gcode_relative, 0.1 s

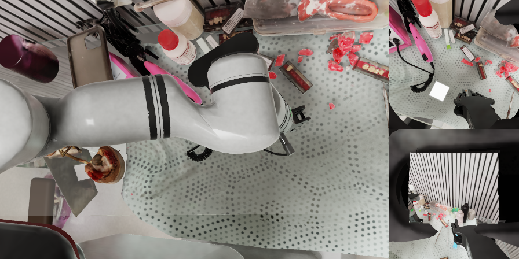R 241 -426 234, 76 29 -58, 37 -93 1, 66. L 232 -114 11, 0 0 -100, 44 -90 0, 14. Camera 158 -200 727, 9 32 -94, 4 -95 -32

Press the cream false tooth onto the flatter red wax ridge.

T2 G91 G1 X-0.3 Y-0.1 Z-0.5 A0.0 B0.0 C0.0 S6.1
